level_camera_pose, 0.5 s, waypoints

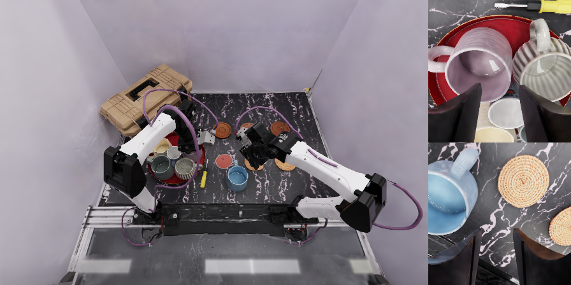R 155 710 328, -23 91 34, 74 -7 67, 38. L -128 718 401, 32 95 -4, -13 0 -99, 42. Camera 852, -2 86 51, 100 3 0
R539677332477591534574493567038 L468680350532595496487500401042

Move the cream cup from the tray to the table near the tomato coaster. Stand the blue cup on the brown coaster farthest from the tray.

R528680330481594528564491576038 L432681371519598504481507402042
